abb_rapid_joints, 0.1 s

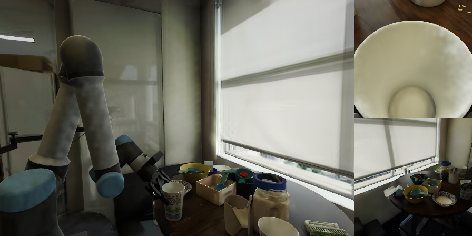R joints -181 -71 152 -209 -116 29, 413 19 77, 54 -45 -71, -63 -77 1, 79. Camera 158 -558 417, 44 89 -6, 90 -44 -2
MoveAbsJ [-180.6,-71.5,152.2,-208.6,-116.4,29.3], vmax, fine, tool0;
g_MoveTo 79.3;

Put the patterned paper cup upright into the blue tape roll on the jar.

MoveAbsJ [-180.6,-75.0,152.0,-205.0,-116.5,29.3], vmax, fine, tool0;
